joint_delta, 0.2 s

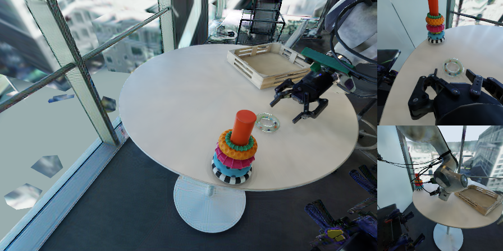R joints -9 29 -4 -120 61 113 34, 529 57 45, 1 80 -59, 100 -2 -1, 88. Camera 291 530 438, 61 -34 -71, -49 -87 0

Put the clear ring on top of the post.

R487531503524519494485501
